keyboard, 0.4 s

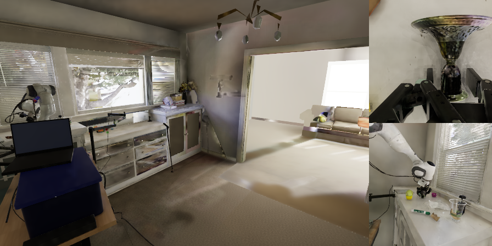R -1738 576 1890, -39 87 -30, -62 0 79, 49. Camera 601, 0 25 97, 100 0 0

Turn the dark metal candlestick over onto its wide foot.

> a1 r1 s1 k8 j9 x1
